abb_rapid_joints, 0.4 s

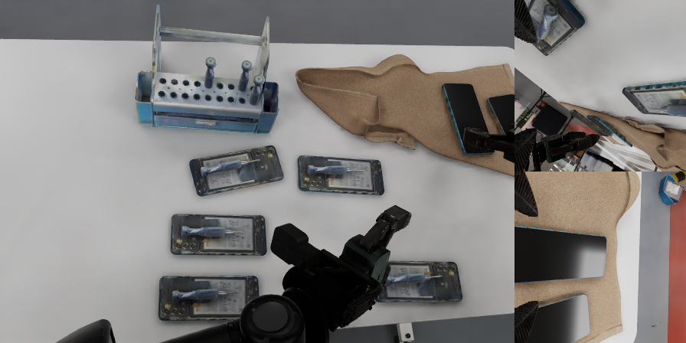R joints -29 -42 18 -75 -44 48 3, 610 -419 47, 67 6 -74, 8 -100 0, 94. L joints -30 27 -76 -114 148 -29 21, 361 -177 102, 42 -77 -49, 65 -12 75, 94. Camera 152 207 889, 38 -16 -91, -6 -99 15
T_ROB_R: MoveAbsJ [-29.5,-42.0,18.2,-74.6,-43.7,47.9,2.7], vmax, fine, tool0;
T_ROB_R: g_MoveTo 94.2;
T_ROB_L: MoveAbsJ [-29.7,27.3,-75.7,-114.0,148.3,-29.3,21.0], vmax, fine, tool0;
T_ROB_L: g_MoveTo 94.2;

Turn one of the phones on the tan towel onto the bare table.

T_ROB_R: MoveAbsJ [-29.4,-40.5,18.7,-72.1,-43.1,45.6,2.6], vmax, fine, tool0;
T_ROB_L: MoveAbsJ [-29.7,27.4,-75.8,-113.9,148.1,-29.3,21.0], vmax, fine, tool0;
T_ROB_L: g_MoveTo 94.1;
